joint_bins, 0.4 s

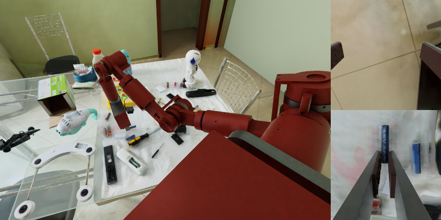R joints 160 -102 -88 -48 -12 120 115, 541 -236 29, -2 -10 -100, -94 34 -1, 8. L joints -55 -82 105 -80 12 32 -26, 196 435 -409, 25 0 -97, 0 -100 0, 94. Torso joints 562. Base. Head -46 45. Camera 95 -42 585, 51 -50 -70, -71 -71 -1

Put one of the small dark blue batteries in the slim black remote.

127 132 136 106 136 140 122 0 128 128 128 128 128 128 128 255 128 128 128 128 128 128
